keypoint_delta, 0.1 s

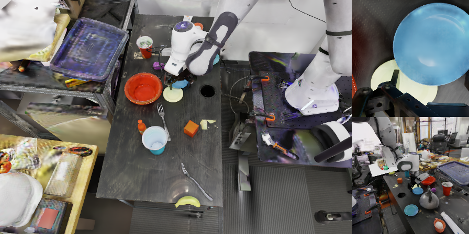R 10 933 625, -4 99 -10, 98 5 18, 88. Camera 943, -1 90 45, 100 1 0

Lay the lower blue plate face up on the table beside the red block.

R497501505496500502505500500
